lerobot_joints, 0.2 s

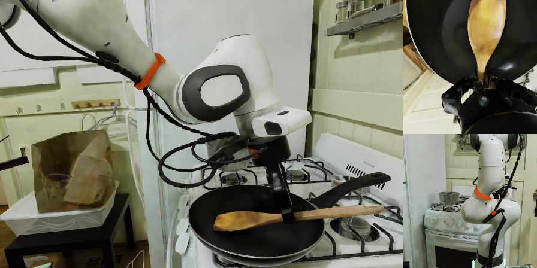R joints -6 2 -9 -127 -11 143 31, 574 -173 74, 23 -17 -96, 63 78 1, 23. Camera 245 -503 336, 40 89 -21, 91 -42 -4
{"j1.pos": -5.8, "j2.pos": 2.1, "j3.pos": -9.5, "j4.pos": -126.8, "j5.pos": -10.7, "j6.pos": 143.3, "j7.pos": 30.6, "grip.pos": 26}

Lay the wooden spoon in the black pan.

{"j1.pos": -5.8, "j2.pos": 2.1, "j3.pos": -9.5, "j4.pos": -126.8, "j5.pos": -10.7, "j6.pos": 143.3, "j7.pos": 30.6, "grip.pos": 50}
